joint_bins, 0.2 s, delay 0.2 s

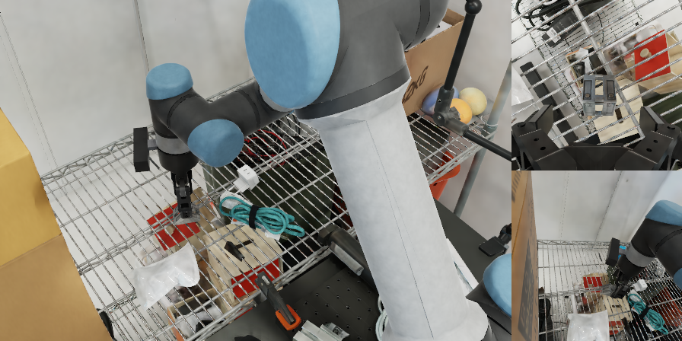R joints -182 -54 106 -142 -90 -60, 597 115 62, 0 0 -100, 85 -52 0, 85. Camera -61 483 897, 53 -45 -72, -65 -76 0

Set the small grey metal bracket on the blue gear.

128 128 128 128 128 128 255
